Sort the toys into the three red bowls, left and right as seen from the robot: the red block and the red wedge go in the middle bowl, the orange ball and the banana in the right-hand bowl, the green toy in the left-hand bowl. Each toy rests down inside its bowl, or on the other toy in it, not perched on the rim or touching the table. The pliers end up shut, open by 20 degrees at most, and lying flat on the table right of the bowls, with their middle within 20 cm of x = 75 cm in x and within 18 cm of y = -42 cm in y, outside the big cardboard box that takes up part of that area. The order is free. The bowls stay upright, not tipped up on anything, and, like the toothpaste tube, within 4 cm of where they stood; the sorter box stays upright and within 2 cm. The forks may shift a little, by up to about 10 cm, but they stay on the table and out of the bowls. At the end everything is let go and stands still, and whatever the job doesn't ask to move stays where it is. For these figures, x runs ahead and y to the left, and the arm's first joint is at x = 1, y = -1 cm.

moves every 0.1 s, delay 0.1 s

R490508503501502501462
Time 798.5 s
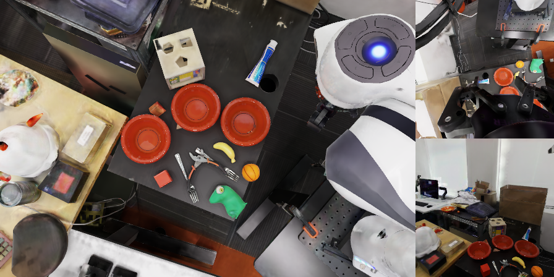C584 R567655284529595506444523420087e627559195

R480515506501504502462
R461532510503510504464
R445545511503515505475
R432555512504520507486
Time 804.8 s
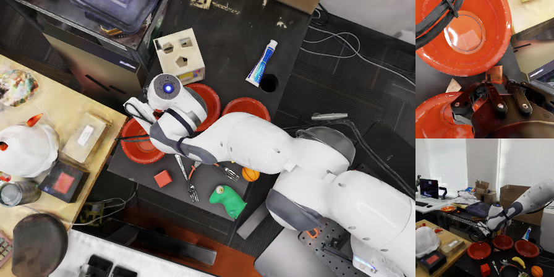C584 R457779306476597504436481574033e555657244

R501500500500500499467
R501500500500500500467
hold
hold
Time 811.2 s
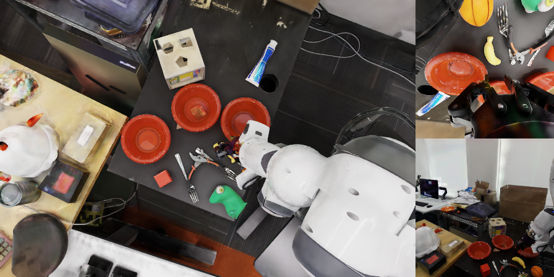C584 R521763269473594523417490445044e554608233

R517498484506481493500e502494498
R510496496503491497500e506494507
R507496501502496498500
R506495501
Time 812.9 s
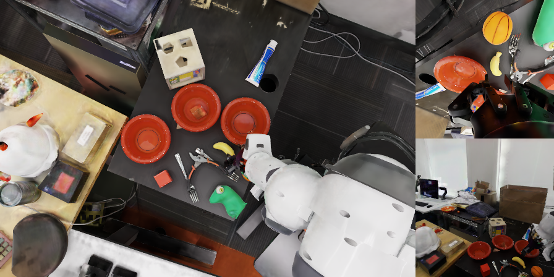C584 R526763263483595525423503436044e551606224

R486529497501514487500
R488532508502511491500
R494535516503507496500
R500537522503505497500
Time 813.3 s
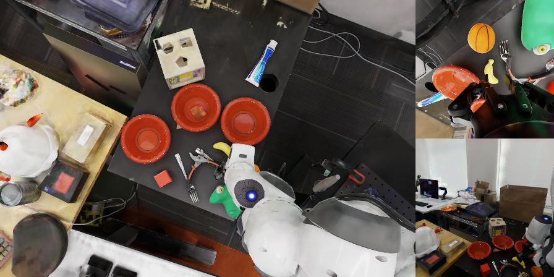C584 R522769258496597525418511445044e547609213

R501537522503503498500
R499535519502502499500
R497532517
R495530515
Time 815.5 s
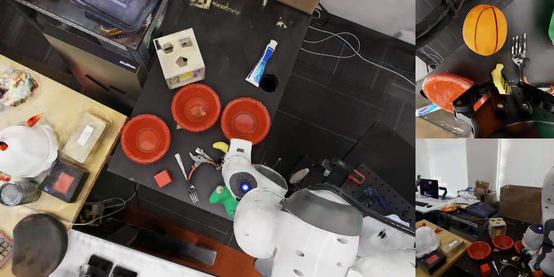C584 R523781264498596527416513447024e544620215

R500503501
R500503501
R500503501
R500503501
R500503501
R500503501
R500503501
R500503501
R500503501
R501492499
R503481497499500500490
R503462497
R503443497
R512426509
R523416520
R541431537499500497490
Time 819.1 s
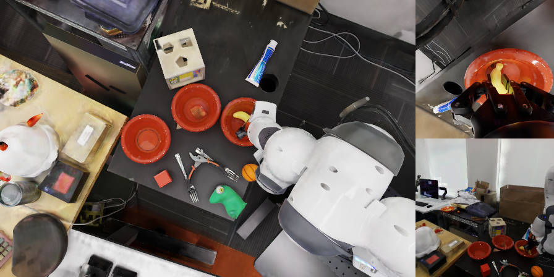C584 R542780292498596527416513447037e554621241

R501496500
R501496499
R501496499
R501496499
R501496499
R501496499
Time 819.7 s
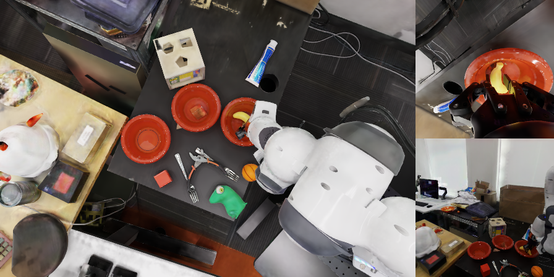C584 R542780292498596527416513447039e554621242

R501496499
R501497499
R501498499
hold
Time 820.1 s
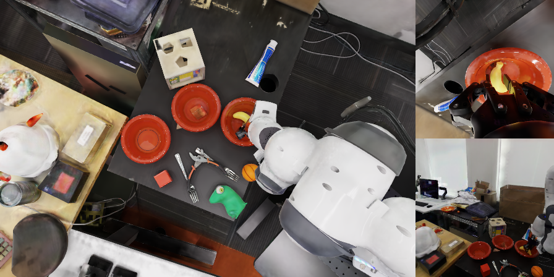C584 R542779292498596527416513447039e554620241

hold
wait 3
R502491496
R503481491
R503462481499499500540
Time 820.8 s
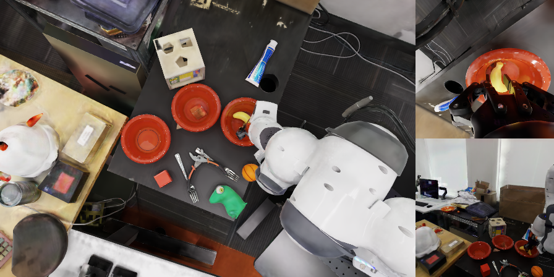C584 R543778292498596527416513447039e555617241

R502445472498497499540
R501447448493487496540
R502454426489478494536
R502470411484470492526
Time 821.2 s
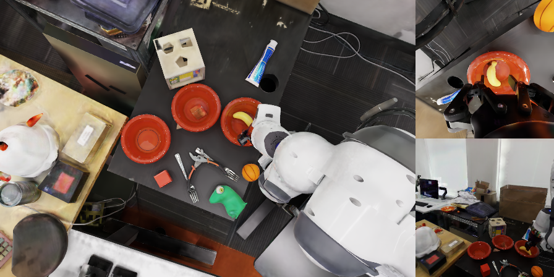C584 R542767284497597524420512441066e557607238

R503482407482466492516
R504492419484470494506
R504498433487475496500
R504505456491483497500
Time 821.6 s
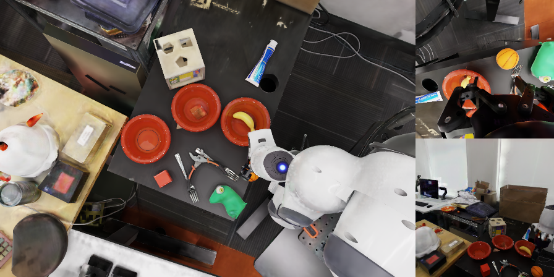C584 R541762254498600505446503416087e562596234

R503511472494488498500
R502510487497493498500
R502509495498496498500
R502509499
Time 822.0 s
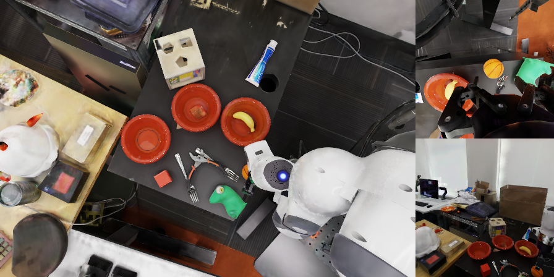C584 R541763247499600500454500411087e563595235

R502508500
R501508500
R501508500
R500507501
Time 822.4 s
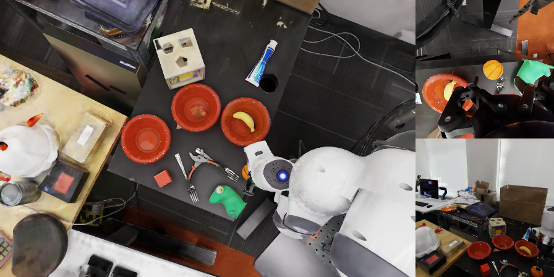C584 R542763246500600499456499410087e563595235

R499506502
R498505502
R498503502
hold
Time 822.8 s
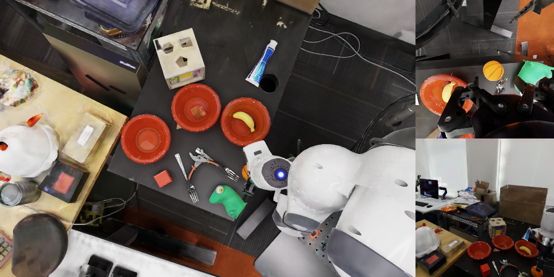C584 R542765246500600499456499410087e562597236

hold
hold
R501498500
R501498500
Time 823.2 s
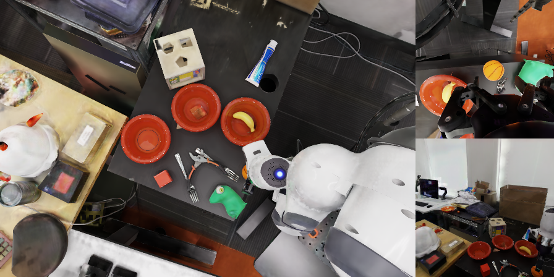C584 R542765247500600499455499411087e562597236

R501498500
R501498499
R501498499
R501498499
R501498499
R501498499
R501498499
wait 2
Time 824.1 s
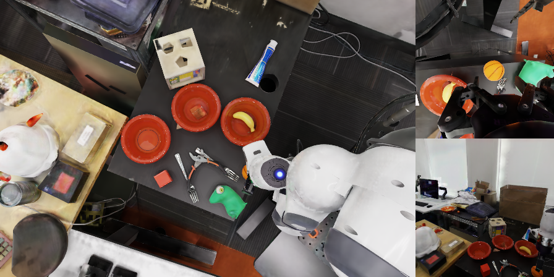C584 R542765247500600499455499411087e562597236

hold
R499498500
R499498500
R496509502
R493520504
R493528503
R493536503
R495540502
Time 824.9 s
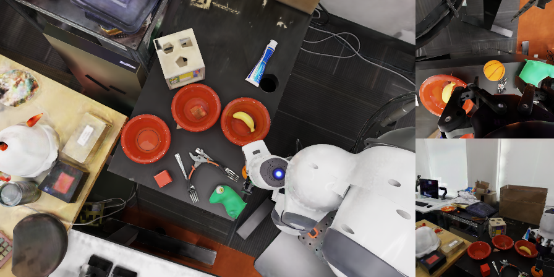C584 R541767247501600499455500411087e561599236

R495542502
R494540502
R494538502
R495530501
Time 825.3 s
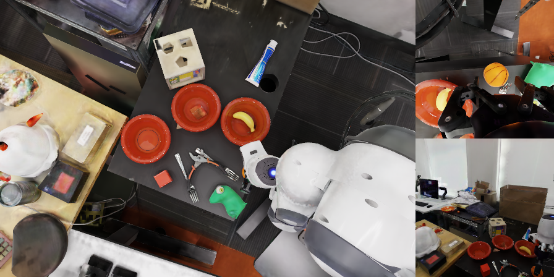C584 R541774247502600499456500410087e558606238

R496523501
R497517501
R497513501
R497511501
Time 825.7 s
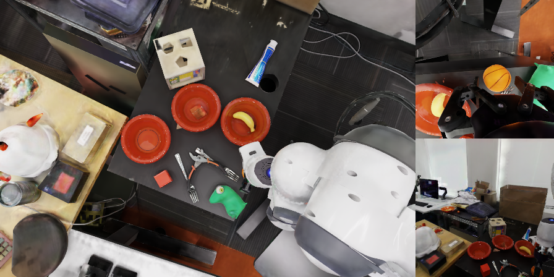C584 R542778247502600498456499410087e556610238

R497511501
R498511501
R498511501
R498511501501501502460
R498510501501501502460
R499509501501501501460
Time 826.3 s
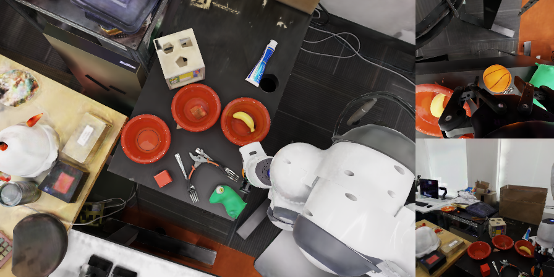C584 R541779247501600499456499410079e555611239

R499505501501501501460
R499502501500500500460
R500501500500500500460
R500501500500500500460
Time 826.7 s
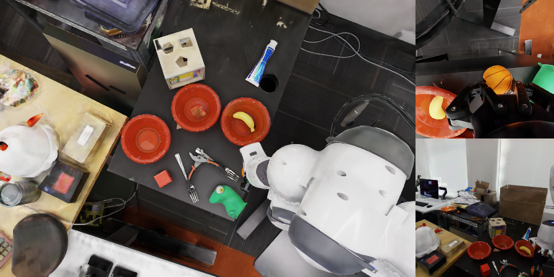C584 R541781247500600500455499411054e554613238

R500501500500500500460
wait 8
R502490499
R503480498
R503459498
R503440499500499500490
R500429520500484500490
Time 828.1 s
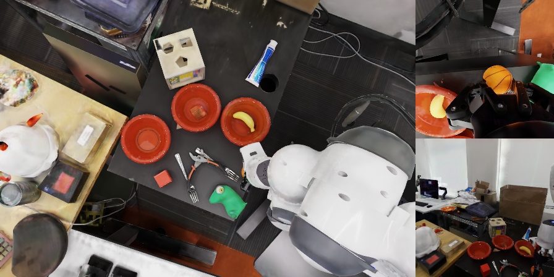C584 R540778247498600500455499411054e557609239

R499425540499469499490
R498440562499454498490
R498456579500447498490
R496476586500445498490
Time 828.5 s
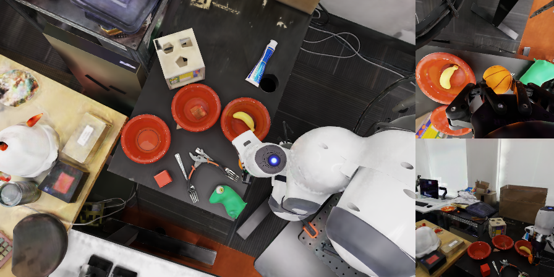C584 R537764258498600500483500401054e566598243

R493492586500445498490
R489510570500457499490
R487526554500470499490
R489534530500482499490
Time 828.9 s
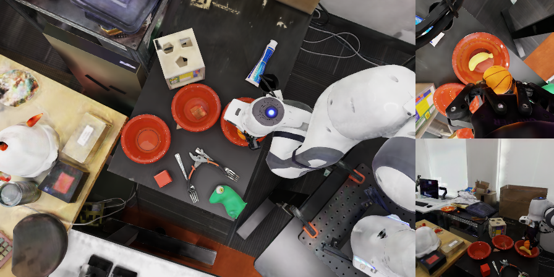C584 R535762285499600500534500406054e582600259

R492536512499489499490
R495531504500493499490
R497525504500495499490
R498519507502495499490
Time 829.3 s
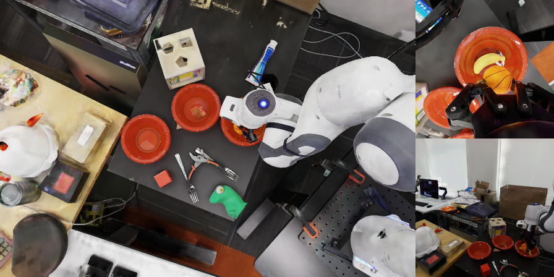C584 R533773286499600498539498408054e581610264

R499515509502496499490
R501508509503496499490
R502501508503496500490
R503496508503497500490
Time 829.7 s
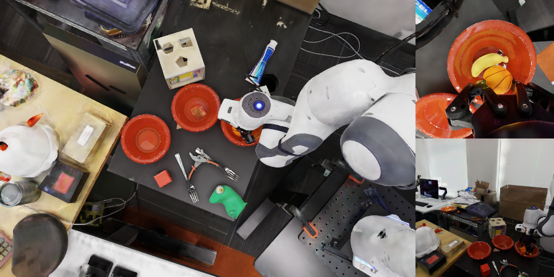C584 R533780286500600497540497408054e579616266

R503493507503497500490
R503492507503497500516
R503492507502497500516
R503492506502497500516
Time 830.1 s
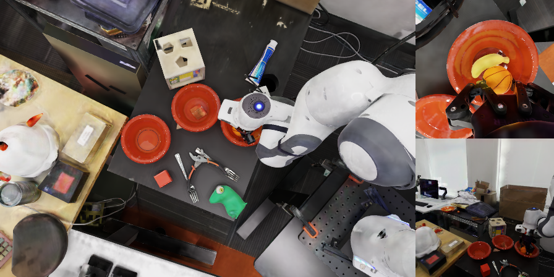C584 R533780286500600497541498409059e579616266

R503492506502497500511
R503492506
R502492505
R502493503
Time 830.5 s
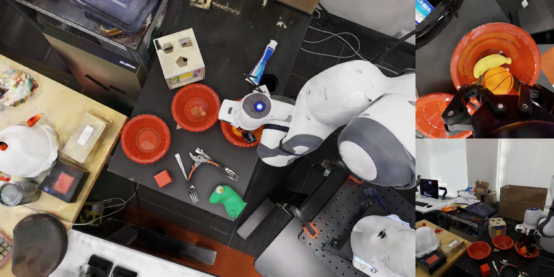C584 R533780287500600499543499410070e579616266

R501494501
R502496499
R503498497
R503499496
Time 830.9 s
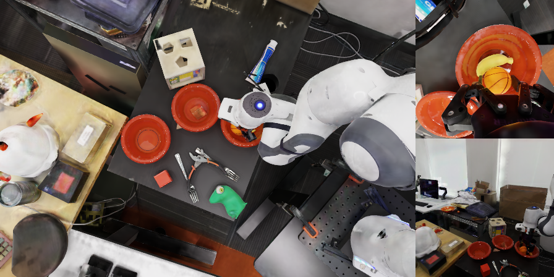C584 R533778288500600500543500410070e579615265

R503499497
R501499498
hold
hold
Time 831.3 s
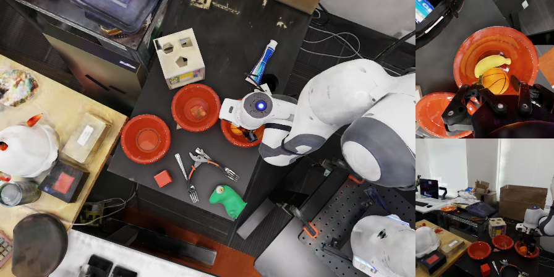C584 R534778287500600499543499410070e580614265

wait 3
R501491498
R503481497
R502463493500502500500
R502449489500503500500
R498451466500513499512
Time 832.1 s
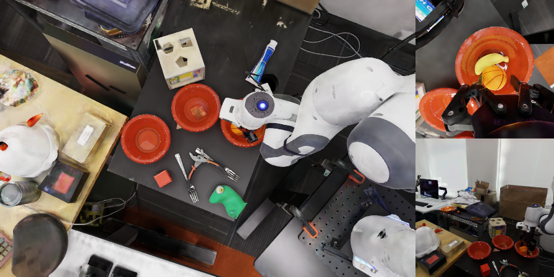C584 R533773287499600499542500409070e581610264

R494459443499523498512
R491475423499534498510
R486487414500541499500
R484495414501547499500
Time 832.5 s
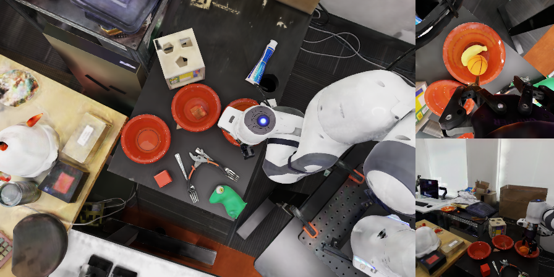C584 R531762271499600498520498402082e578599255

R484497418502550499500
R483498426502548499500
R483497433503545500500
R485497446503536500500
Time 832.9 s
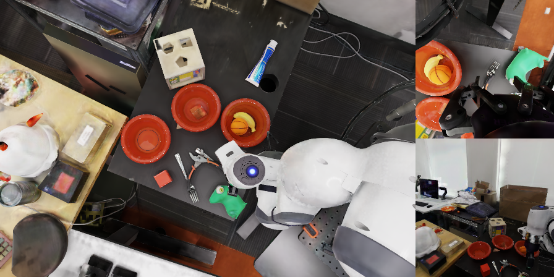C584 R525762240501600497466497406082e562596234

R487498456503529501500
R490498472503520501500
R493498483503514501500
R495498496503508501500
